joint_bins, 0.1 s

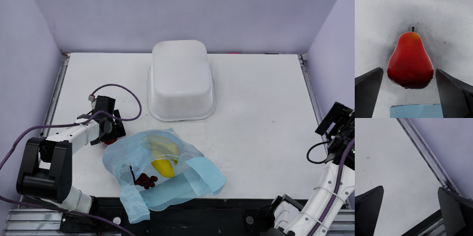R joints -39 49 63 -50 -4 -2, 198 -452 280, 67 -46 -58, -57 -82 0, 78. L joints -9 88 45 -21 -15 -26, 307 284 40, 45 18 -88, 34 -94 -2, 72. Camera -168 12 974, 51 1 -86, 0 -100 -1

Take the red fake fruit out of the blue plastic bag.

128 128 128 128 128 128 214 128 128 128 128 128 128 83
